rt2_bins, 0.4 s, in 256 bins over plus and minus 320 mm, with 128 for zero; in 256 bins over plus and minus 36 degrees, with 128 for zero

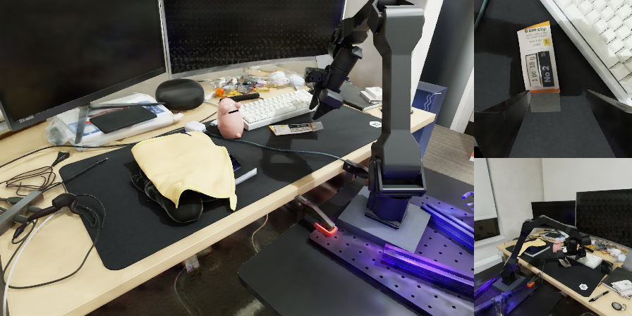R 267 311 51, -24 34 -91, 81 59 1, 72. Camera -550 -81 427, 65 55 -52, 65 -76 -1

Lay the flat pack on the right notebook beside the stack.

0 118 127 128 130 130 152 38
